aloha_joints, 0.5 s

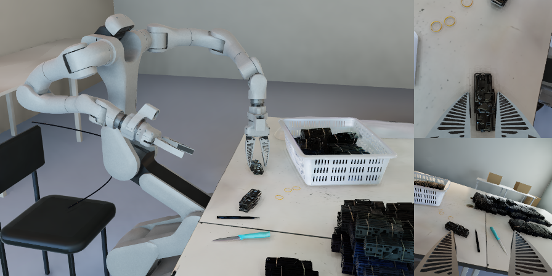R joints -155 6 5 -168 -19 -23 17, 369 -254 212, 94 1 -34, 11 -95 29, 119. L joints -2 49 102 -101 -54 60 -30, 518 157 32, 8 -18 -98, -92 -38 -1, 56. Camera 959 -1668 824, -32 88 -34, 94 34 0
[-0.041, 0.857, 1.787, -1.758, -0.947, 1.050, -0.523, 0.46, -2.701, 0.106, 0.089, -2.932, -0.340, -0.406, 0.294, 0.99]

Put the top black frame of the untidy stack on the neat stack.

[-0.040, 0.860, 1.788, -1.758, -0.952, 1.048, -0.520, 0.28, -2.701, 0.106, 0.089, -2.932, -0.340, -0.406, 0.294, 0.99]
